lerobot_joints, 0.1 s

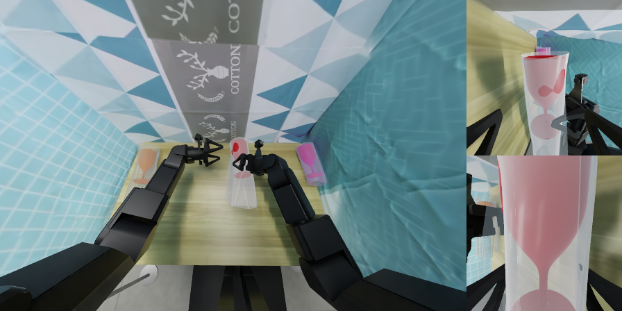R joints -2 2 18 -95 -45 -13 66, 473 -12 134, 28 66 -70, 7 -74 -67, 82. L joints 14 -16 -16 66 97 -11 -70, 531 91 151, 17 -96 -21, 1 -21 98, 98. Torso joints 0. Base. Camera 220 25 667, 50 0 -87, 0 -100 0
{"right_j1.pos": -1.6, "right_j2.pos": 2.0, "right_j3.pos": 17.7, "right_j4.pos": -94.7, "right_j5.pos": -44.5, "right_j6.pos": -13.1, "right_j7.pos": 65.8, "right_grip.pos": 82, "left_j1.pos": 13.8, "left_j2.pos": -15.7, "left_j3.pos": -15.8, "left_j4.pos": 65.7, "left_j5.pos": 96.8, "left_j6.pos": -11.4, "left_j7.pos": -69.9, "left_grip.pos": 98, "t1.pos": 0.0, "forward.pos": 0.0, "left.pos": 0.0, "turn_left.pos": 0.0}

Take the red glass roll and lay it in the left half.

{"right_j1.pos": -1.6, "right_j2.pos": 2.0, "right_j3.pos": 17.7, "right_j4.pos": -94.7, "right_j5.pos": -44.5, "right_j6.pos": -13.1, "right_j7.pos": 65.8, "right_grip.pos": 77, "left_j1.pos": 14.1, "left_j2.pos": -15.4, "left_j3.pos": -15.9, "left_j4.pos": 65.2, "left_j5.pos": 96.9, "left_j6.pos": -11.6, "left_j7.pos": -69.9, "left_grip.pos": 100, "t1.pos": 0.0, "forward.pos": 0.0, "left.pos": 0.0, "turn_left.pos": 0.0}
